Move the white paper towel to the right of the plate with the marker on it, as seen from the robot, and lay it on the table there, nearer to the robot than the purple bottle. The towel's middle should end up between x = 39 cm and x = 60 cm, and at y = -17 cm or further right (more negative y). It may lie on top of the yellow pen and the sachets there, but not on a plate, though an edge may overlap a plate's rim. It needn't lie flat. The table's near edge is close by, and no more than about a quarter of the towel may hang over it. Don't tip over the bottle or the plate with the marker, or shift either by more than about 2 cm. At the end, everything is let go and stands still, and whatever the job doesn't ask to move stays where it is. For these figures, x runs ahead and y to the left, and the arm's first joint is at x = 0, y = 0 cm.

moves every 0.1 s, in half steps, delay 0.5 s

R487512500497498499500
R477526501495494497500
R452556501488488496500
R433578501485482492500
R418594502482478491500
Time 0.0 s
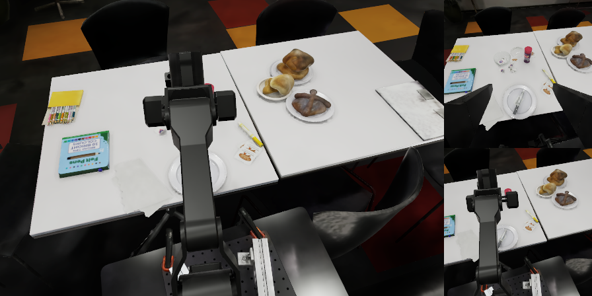C550 R482622388488562577599502514087

R418600502480480492500
R418604502480478492500
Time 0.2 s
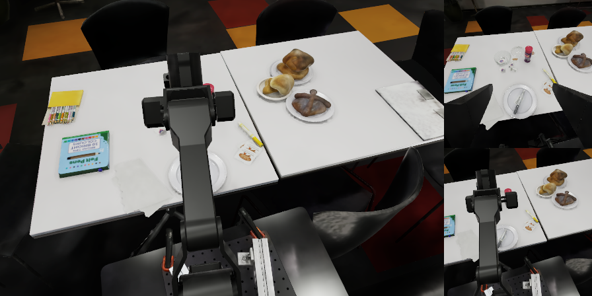C550 R480623388488563577599501515087

R418604500480478492500
R422606500480478492500
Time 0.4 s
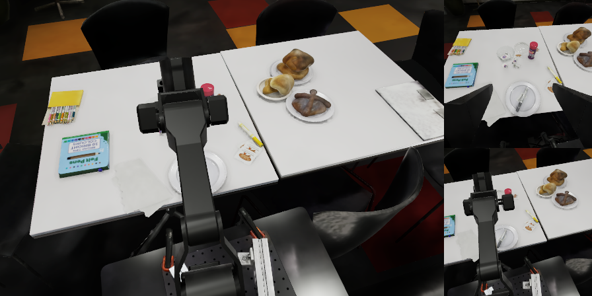C550 R475629388485567573598500520087

R422608500480478490500
R427610501480478490500
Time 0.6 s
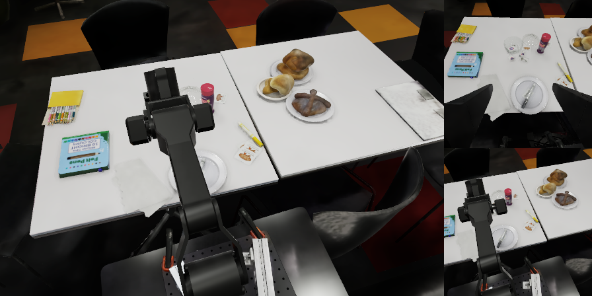C550 R466639388482572567596499527087

R429610502480478492500
R437614500480478492500
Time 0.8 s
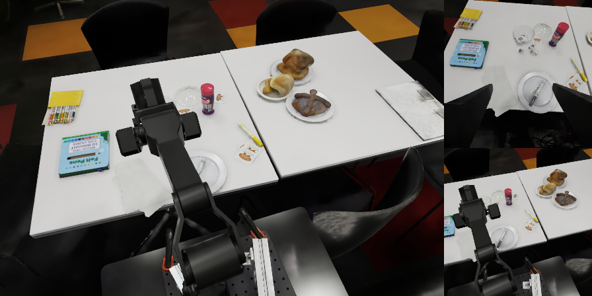C550 R458649388479577561594499534087

R446614501482478491500
R460600499485480492500
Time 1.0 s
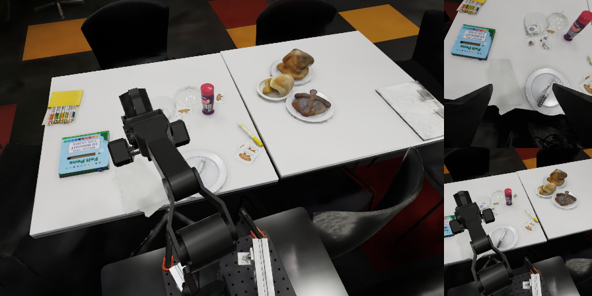C550 R450660388478581554591498541087

R473586501488484496500
R487558500491490497500
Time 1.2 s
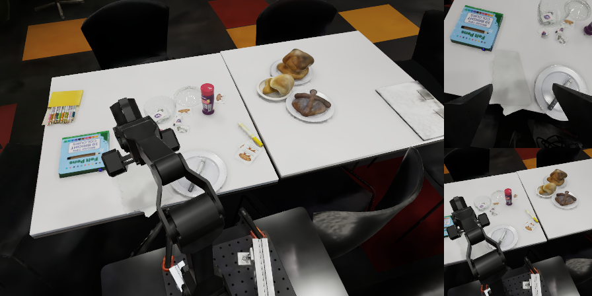C550 R443671388477586546588498548087

R494540500493494498500
R498516501
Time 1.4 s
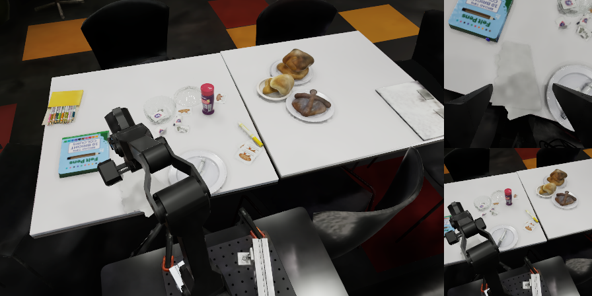C550 R437683388476589538584499554087

R501506502
hold
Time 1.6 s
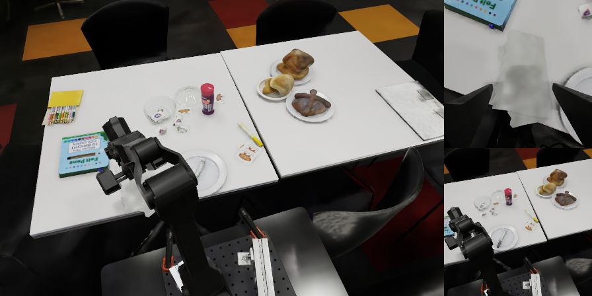C550 R433693388476592532580500560087

hold
hold
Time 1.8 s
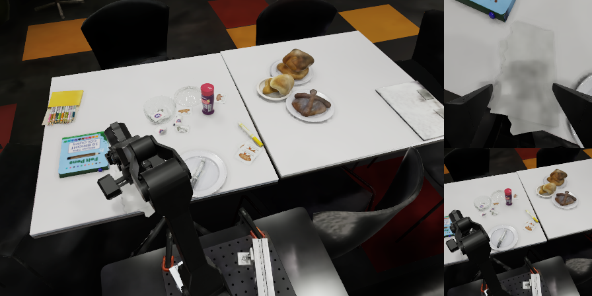C550 R432698388476593528578502562087

hold
R497510505502496499500
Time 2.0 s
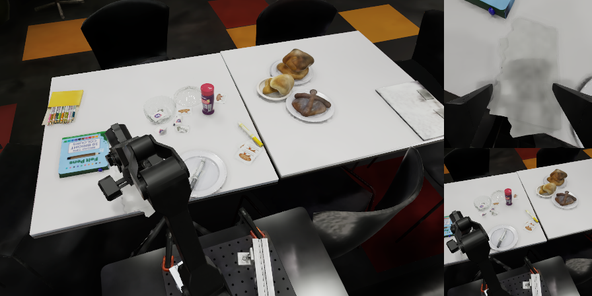C550 R432700388476593527578502563087

R497522509500494500500
R494534513500492500500
R494540515500494500500
R495536510
R498530507500498500500
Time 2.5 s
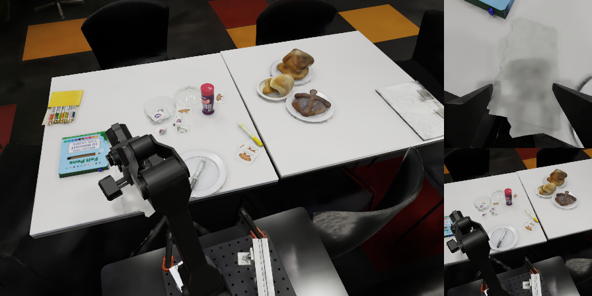C550 R432700388476593527578502563087

R499522503
R500518500
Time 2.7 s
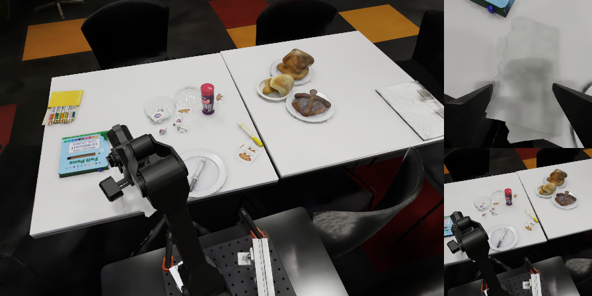C550 R432703389475593526576502565087

R501520497
R503522495
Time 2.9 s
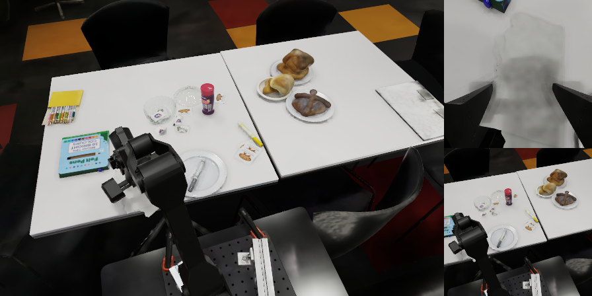C550 R431707391475593526575502566087

R504522494
R506526492
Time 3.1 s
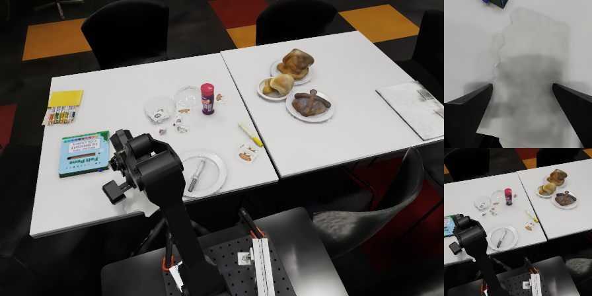C550 R431709391474593526574502567087

R508524491
R507520489
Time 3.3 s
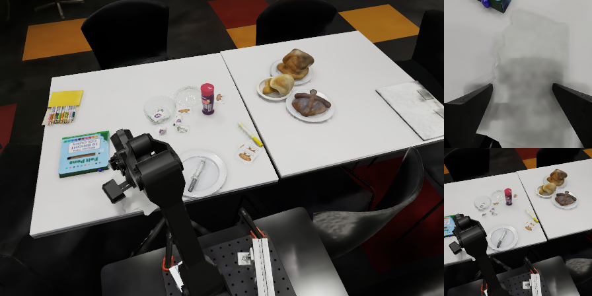C550 R430709392473592527574502567087

R509518489494500496500
R509518489494500496500
